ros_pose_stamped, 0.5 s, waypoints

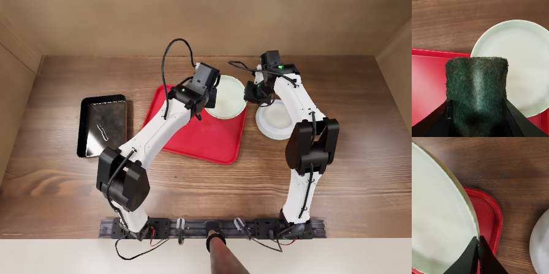R 478 -141 88, 19 30 -94, -9 -94 -32, 2. L 446 31 180, 59 -10 -80, -15 -99 2, 44. Camera 29 20 866, 35 0 -94, 0 -100 0
right_pose: {position: {x: 0.4783, y: -0.1410, z: 0.0878}, orientation: {x: -0.982, y: 0.061, z: -0.085, w: 0.158}}
right_gripper: {position: 0.0024}
left_pose: {position: {x: 0.4465, y: 0.0314, z: 0.1796}, orientation: {x: 0.947, y: -0.067, z: 0.314, w: 0.032}}
left_gripper: {position: 0.0436}

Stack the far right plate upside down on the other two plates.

right_pose: {position: {x: 0.4788, y: -0.1803, z: 0.1740}, orientation: {x: -0.975, y: -0.083, z: -0.203, w: -0.038}}
right_gripper: {position: 0.0000}
left_pose: {position: {x: 0.4709, y: 0.1394, z: 0.1639}, orientation: {x: 0.958, y: -0.041, z: 0.284, w: 0.005}}
left_gripper: {position: 0.0374}
